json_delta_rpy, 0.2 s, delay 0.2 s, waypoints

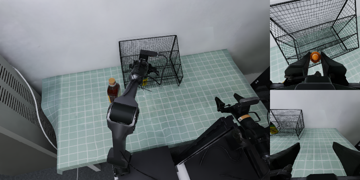R 182 -298 164, 96 -1 -27, -1 -100 1, 100. L 435 89 200, 57 -24 -79, -40 -92 -1, 30. Camera -142 257 940, 51 -11 -85, -20 -98 0

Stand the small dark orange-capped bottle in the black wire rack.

{"left": {"position": {"x": -0.7, "y": -0.3, "z": -12.7}, "rotation": {"roll": 0.7, "pitch": 1.8, "yaw": 0.3}, "grip": 0.00}}
